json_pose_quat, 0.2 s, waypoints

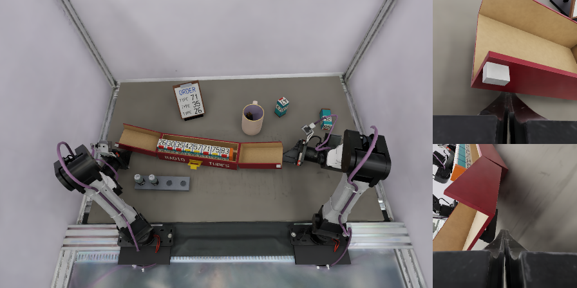R 294 -204 43, 36 92 -16, 47 -32 -82, 0. L 342 423 29, 95 -27 -15, -23 -94 24, 0. Camera -157 10 965, 49 4 -87, 0 -100 -5
{"right": {"position": [0.294, -0.204, 0.043], "rotation": [0.576, -0.756, -0.083, -0.299], "gripper": 0.000}, "left": {"position": [0.342, 0.423, 0.029], "rotation": [0.168, 0.757, -0.015, 0.631], "gripper": 0.000}}

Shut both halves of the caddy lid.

{"right": {"position": [0.303, -0.206, 0.071], "rotation": [0.555, -0.757, -0.099, -0.330]}, "left": {"position": [0.349, 0.431, 0.032], "rotation": [0.161, 0.757, 0.003, 0.633]}}
